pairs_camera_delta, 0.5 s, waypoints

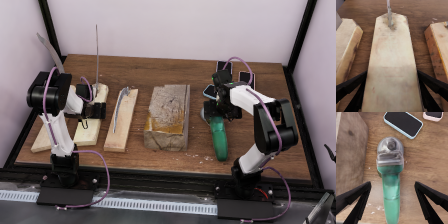R 201 11 1320, -1 31 95, 100 -1 1, 87. L -322 -8 1464, 2 -2 100, 100 3 -2, 84. Camera 1045, 0 -71 -70

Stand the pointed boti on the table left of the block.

R: position x=-1 y=+0 z=+0 rotation rx=+0.0 ry=-0.2 rz=+0.1 grip=+1 | L: position x=+19 y=+16 z=-20 rotation rx=-7.9 ry=+6.7 rz=+0.6 grip=+4
